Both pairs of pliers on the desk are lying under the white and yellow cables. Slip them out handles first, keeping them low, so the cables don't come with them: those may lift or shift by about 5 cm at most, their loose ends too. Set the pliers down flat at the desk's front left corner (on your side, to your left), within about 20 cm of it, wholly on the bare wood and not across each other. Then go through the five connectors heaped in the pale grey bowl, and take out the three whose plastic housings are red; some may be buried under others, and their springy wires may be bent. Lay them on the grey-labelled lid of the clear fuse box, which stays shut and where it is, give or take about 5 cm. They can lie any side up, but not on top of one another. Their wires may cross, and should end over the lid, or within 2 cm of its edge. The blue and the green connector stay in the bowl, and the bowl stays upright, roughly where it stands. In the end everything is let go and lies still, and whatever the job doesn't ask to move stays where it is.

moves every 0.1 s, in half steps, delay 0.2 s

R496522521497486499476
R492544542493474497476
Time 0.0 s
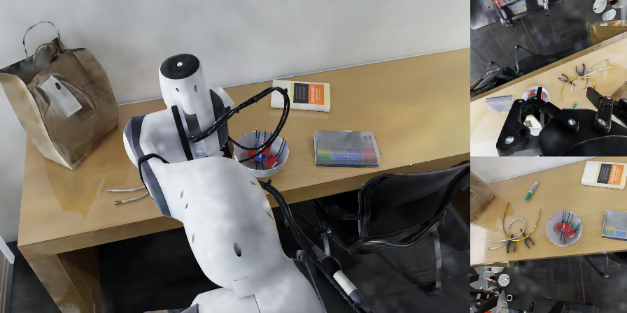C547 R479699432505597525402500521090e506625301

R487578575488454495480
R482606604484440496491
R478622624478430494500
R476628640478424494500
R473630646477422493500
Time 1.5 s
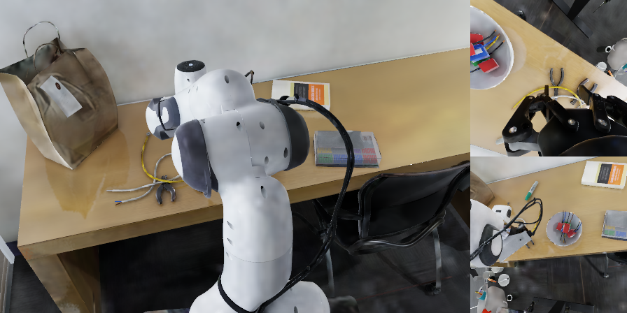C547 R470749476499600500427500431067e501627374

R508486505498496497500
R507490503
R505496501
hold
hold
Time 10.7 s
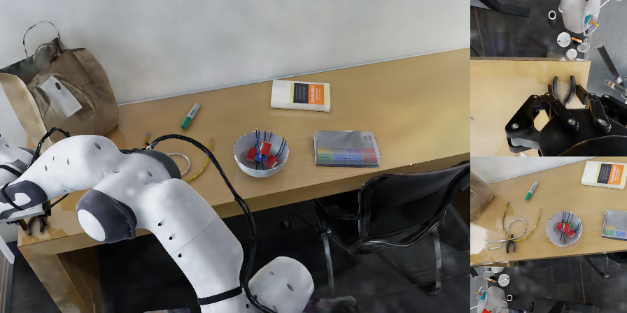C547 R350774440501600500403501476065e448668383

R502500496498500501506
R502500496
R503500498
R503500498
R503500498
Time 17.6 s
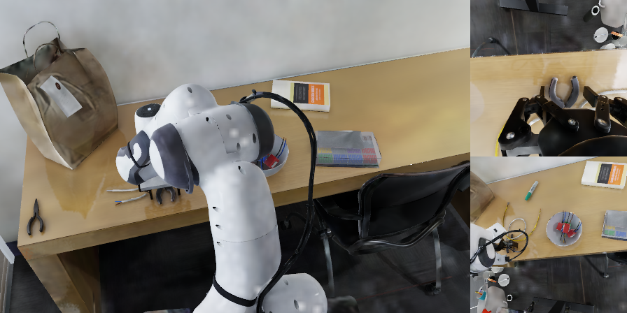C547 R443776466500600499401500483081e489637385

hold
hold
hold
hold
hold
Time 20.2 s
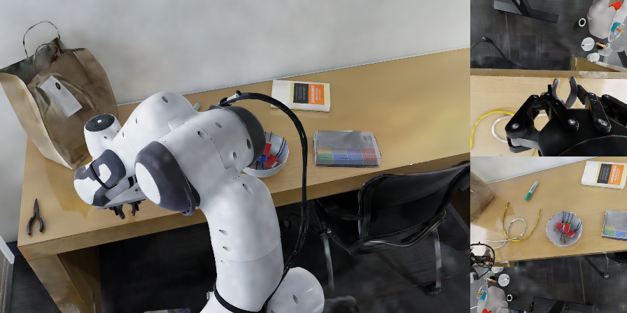C547 R412762443500600503404501472055e483631372

R325524515493482497490
R342530517495488499490
R354536517495494499490
R379542516495498499490
R400546515495500499490
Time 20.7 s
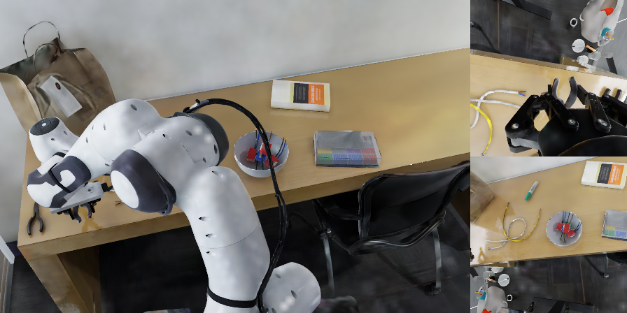C547 R382764442500600502408501461055e469642379

R432552515495502499490
R455556515495502499490
R476542514
R485526514
R488512512
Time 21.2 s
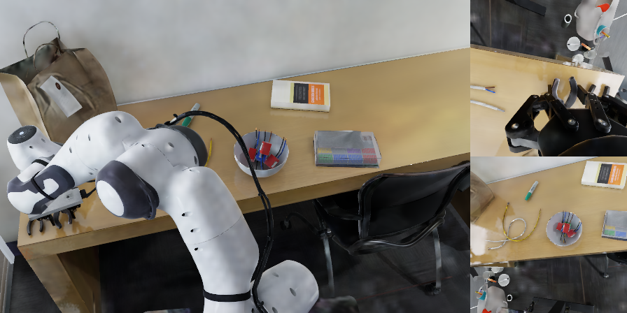C547 R371772442500600501408500461055e461651383

R490504511
R492502510
R493504509
R494506506
R495506503
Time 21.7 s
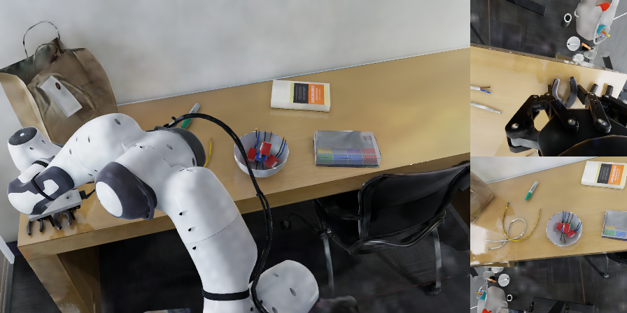C547 R370773443500600501408500461055e460654385

R496504500
R496502498
R498500497
R498498497
R500496496
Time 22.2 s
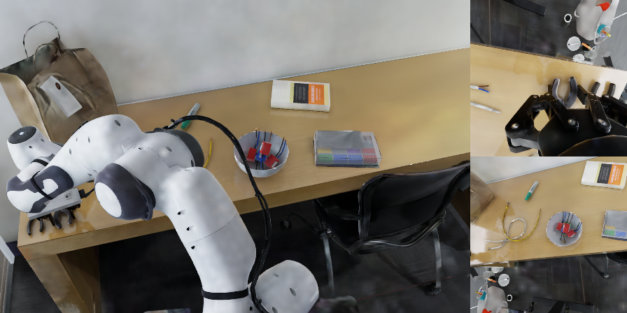C547 R369774444501600500408501461055e460655386

R501498497
hold
hold
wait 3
R503498498500500500514
R503498498500500500512
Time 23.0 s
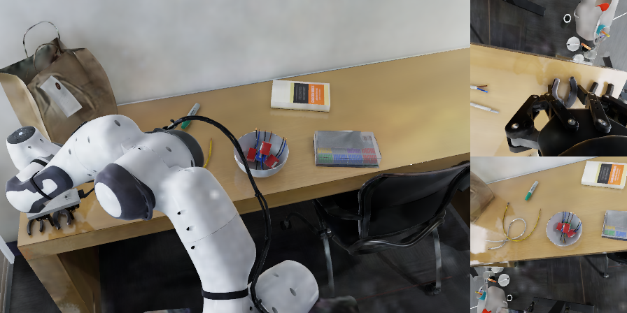C547 R369774444501600500408500461055e460656386

R503498498500500500512
R503498498500500500505
hold
hold
hold
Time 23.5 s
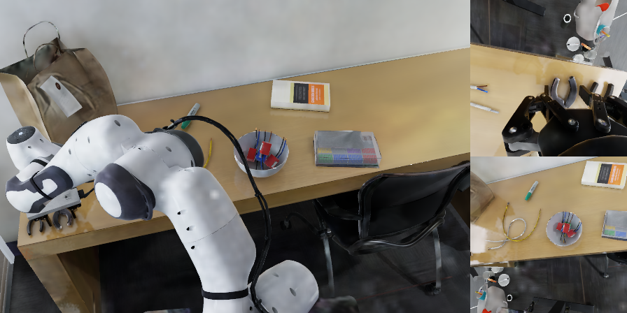C547 R369774444501600500408500461067e460655385

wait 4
R502464499
R503428501
R540408513504506502500
R580402525506510506500
R631426536507516508500
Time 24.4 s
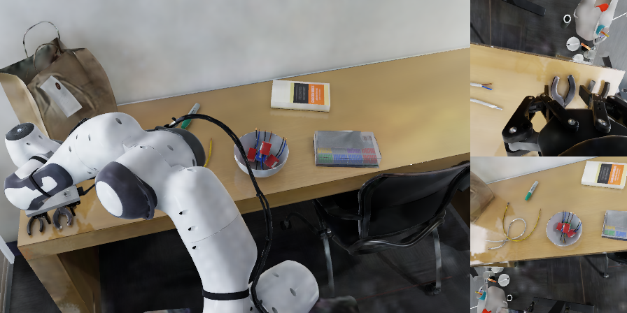C547 R370767445500600501408500461067e463651384

R664448542509520511500
R681466546513522513500
R687472545514522515500
R686472543516520516500
R683468545516520516500
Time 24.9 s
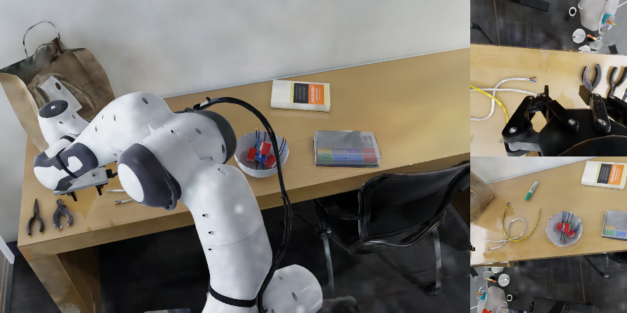C547 R397756455497600507403499474067e478637379

R681464546516520516500
R677462548517520518500
R675460552519520517500
R674462555519520517500
R674462557518520515500
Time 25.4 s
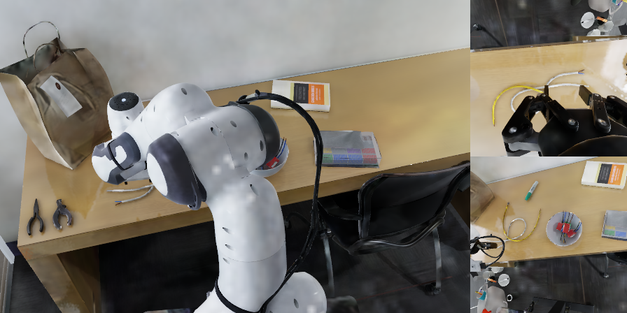C547 R430752464491598515401493487067e491627371

R673460560520520514500
R672460563521520516500
R672462566523522515500
R671466568519518512500
R671470568517512509500
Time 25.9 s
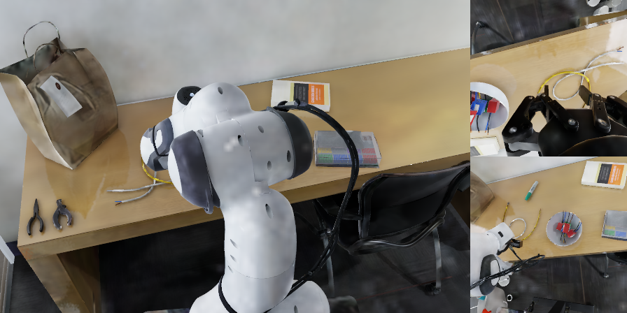C547 R468747475485595527401484502067e502623364

R670476571512506505500
R670482576511502503500
R666486580507500500500
R664492584
R640498582
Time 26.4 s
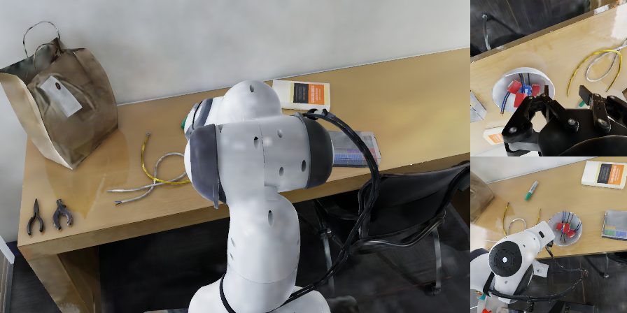C547 R502743483485593534402482508067e508622364

R619502578
R571504565502496503500
R534504554502496503500
R509502543502496503500
R501500537
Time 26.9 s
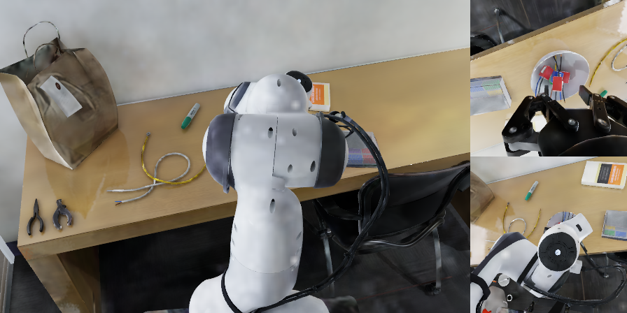C547 R523743490486593534402482509067e513624369

R501498532
R501498532
R502500527
R502502520
R502502511
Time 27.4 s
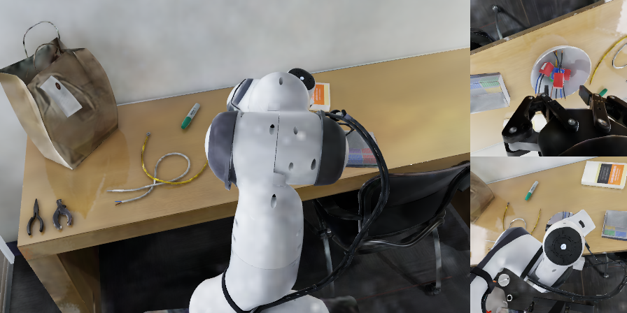C547 R523743493484593534402481507067e514625371

R502502503
hold
R500498496
R500496496
R500496496
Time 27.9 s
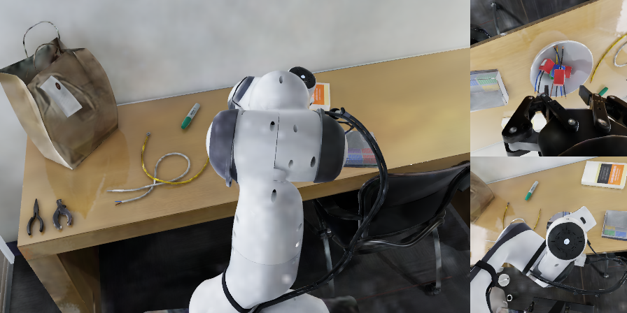C547 R523743495484592534402480507067e514627373

R500496496
R500496496
R500496496
R500496496
R500496496
R501522497500492507482
R502548499501482513482
R503560505501484513485
R503566517501490509500
R496564528500494504500
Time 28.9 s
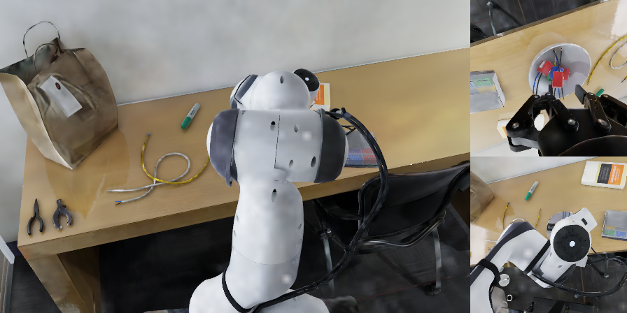C547 R523746493478591534403476501049e515627374

R487560533
R491542531
R498528529
R505516525
R506510522506502499500
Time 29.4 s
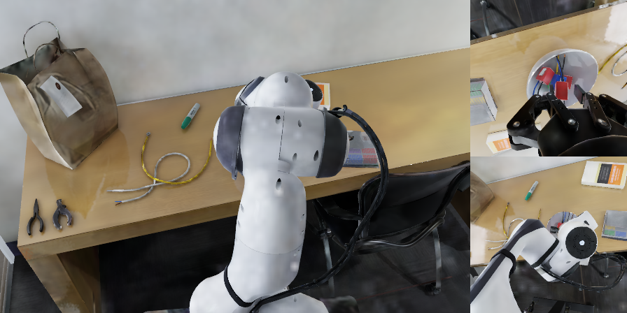C547 R521755495474592531404473499049e517630379

R507510519506502499500
R506510518
R505512513
R503510510
R501506506
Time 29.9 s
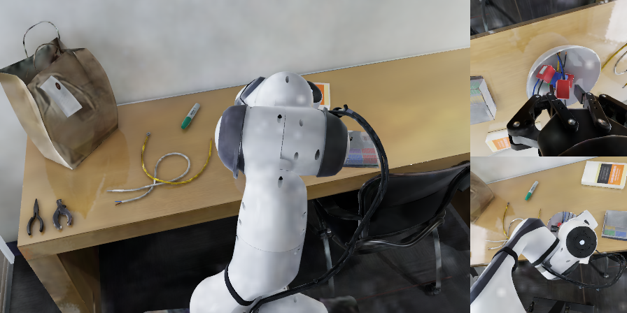C547 R521755497475591533404474499049e517631381

R500500504
hold
hold
hold
hold
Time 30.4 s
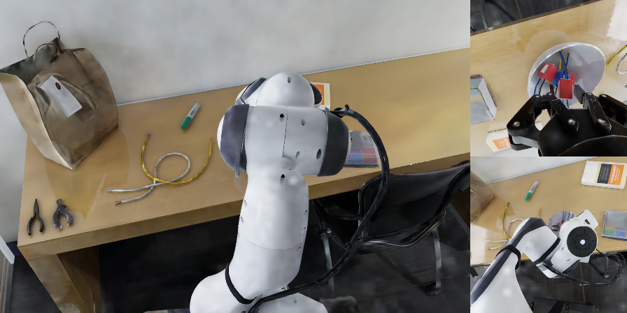C547 R522756498475591534403474499049e518632382

R500500496
R500500496
R500500496
R500500496
R500500496
R500498496497500499460
R500498496497500499460
R500498496497500499460
R500498496497500499467
R500478496497500499473
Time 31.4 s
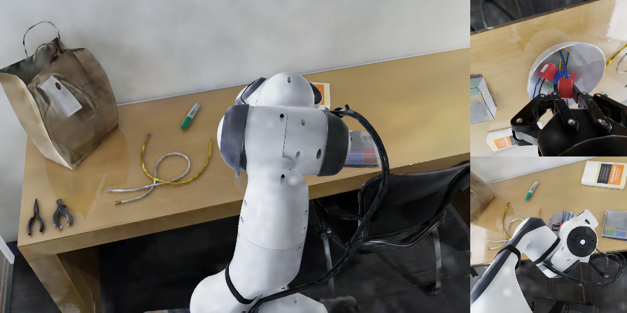C547 R522756498475591534403474499028e518632382

R500458496497500499473
R500430496497500499473
R500410496
R517392501496500498490
R532384507493498492490
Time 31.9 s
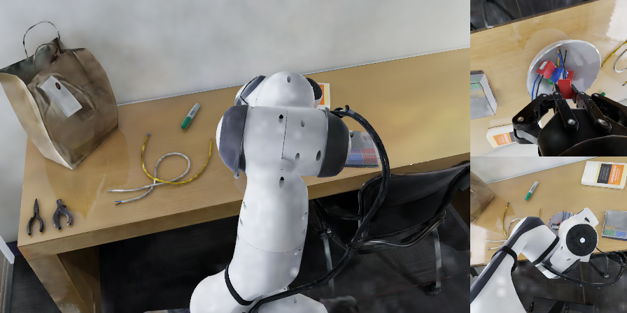C547 R522750498475591534403474498028e518630379

R580418525480490477490
R620454541468482461490
R653492558460478452490
R669516577458476448490
R671532589455476448490
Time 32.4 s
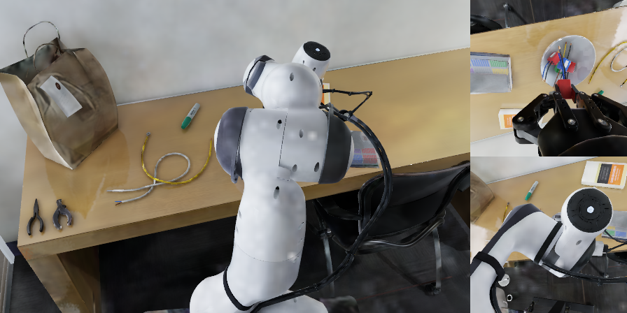C547 R536733499488597521401489490028e518631378

R672538598457476447490
R646542590460476449490
R622544584465476453490
R585552568476482468490
R560560555486490480490
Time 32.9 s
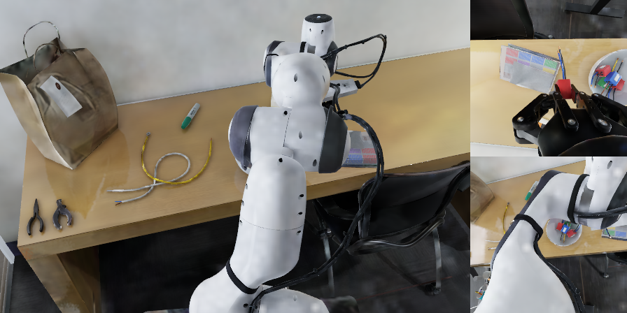C547 R565738509517598495405515474028e523647397

R540568539493494488490
R530570527496496493490
R518570519497496495490
R513572518
R513552518501496495490
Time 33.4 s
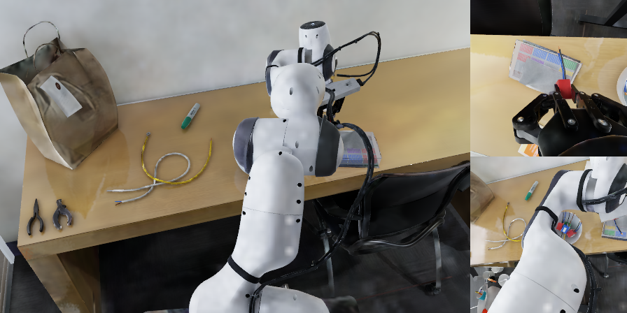C547 R571750514523597489406519470028e524662407

R513532518502498496490
R513514518504498495490
R513504518504498495490
R512502516504498495490
R511504514
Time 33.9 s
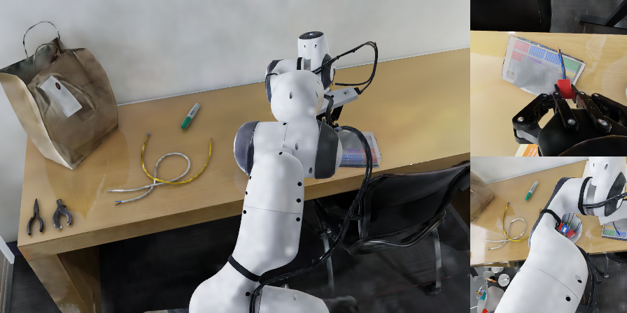C547 R572756514523597489407519470028e524665408

R509506511
R508506509
R504506507
R502502503
hold
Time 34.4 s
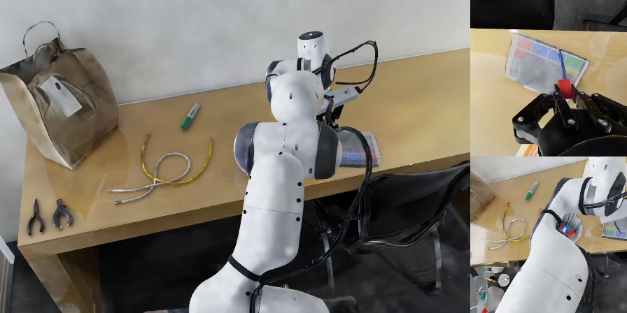C547 R573756516525596491407521469028e525666409

hold
hold
hold
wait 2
R498500497498500501521
R498500497498500501521
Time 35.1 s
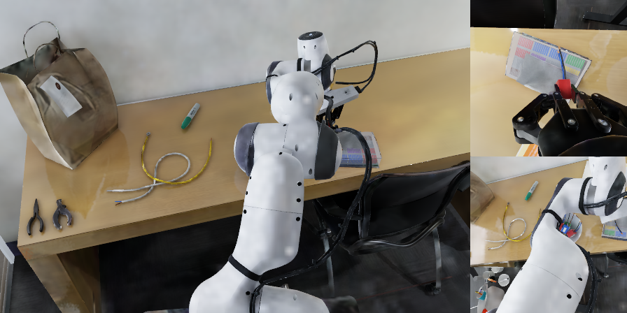C547 R573756516526596491407522469028e525667409

R492468495498500501521
R487436494498500501512
R447434478506516506500
R408440459513534511500
R361466438519548517500
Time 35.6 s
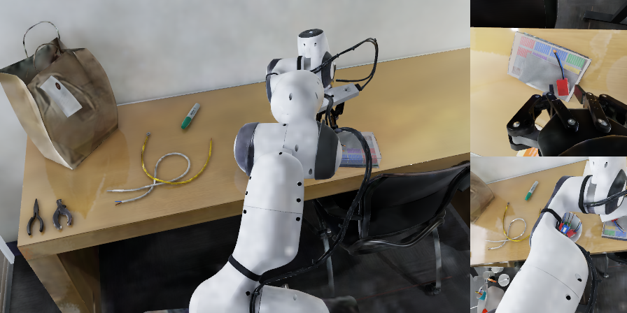C547 R573753517526596492407523470049e524665408

R330488424527556521500
R314502410528560523500
R311506398529562525500
R315506391529562525500
R321502390529562525500
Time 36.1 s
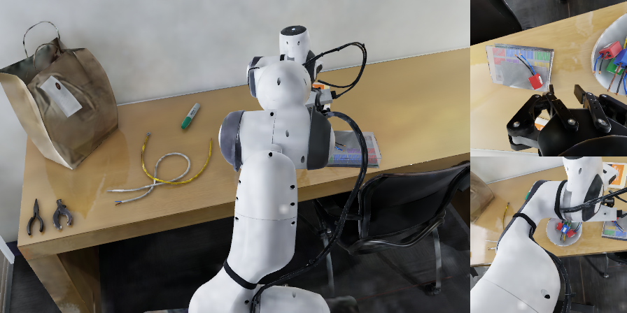C547 R548748513517598502402517505049e516648399

R346500398525554522500
R373498408521546520500
R420496429514530515500
R457496447506518510500
R479496461502510508500
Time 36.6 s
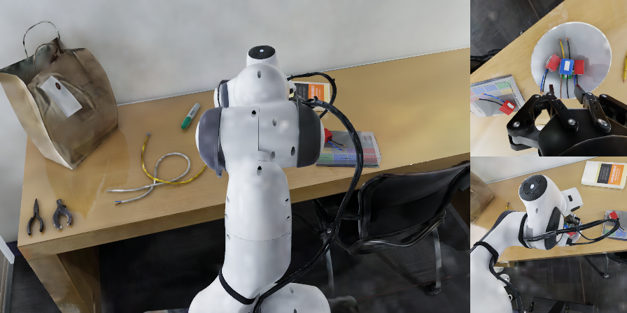C547 R521750502510599514407504536049e509635387

R488496472501506506500
R488498479501506506500
R489498481501504506500
R490498483
R492496486
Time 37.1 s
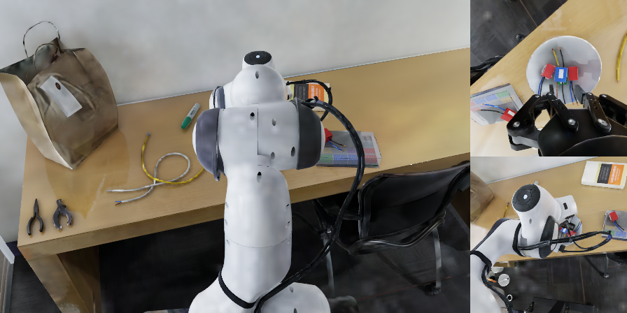C547 R520749499508599515408502540049e508632383

R493496492
R495498499
hold
R499502503
R502502503
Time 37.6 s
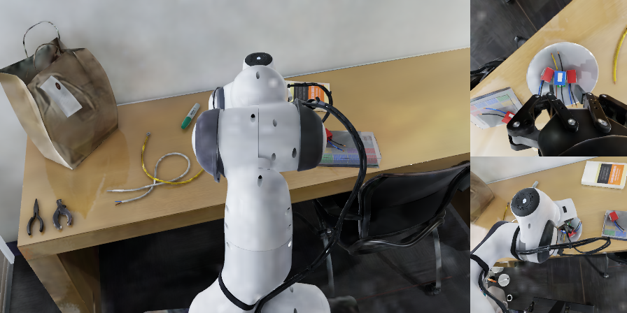C547 R518749497507599515409500541049e508631381

R502502503
R502502503
R502502503
R502502503
R502502503
R500502504
R500526500515498494500
R499552498528498488500
R499566491529498485500
R498568485521500485500
